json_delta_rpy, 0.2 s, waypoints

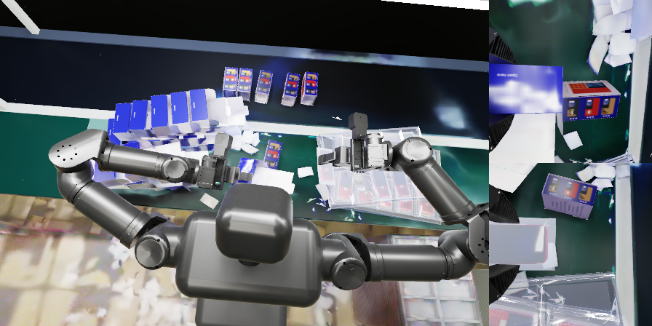R 334 -252 188, 17 29 -94, 8 -96 -28, 47. L 275 40 131, 24 -43 -87, -20 -90 39, 55. Camera -23 19 1122, 33 2 -94, 9 -100 1

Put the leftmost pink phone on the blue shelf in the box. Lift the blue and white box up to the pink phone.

{"right": {"position": {"x": -6.7, "y": 39.9, "z": 3.8}, "rotation": {"roll": 3.7, "pitch": 0.3, "yaw": 0.9}, "grip": 0.43}, "left": {"position": {"x": 7.0, "y": -24.7, "z": 7.8}, "rotation": {"roll": -7.5, "pitch": 0.8, "yaw": 2.0}, "grip": 0.47}}
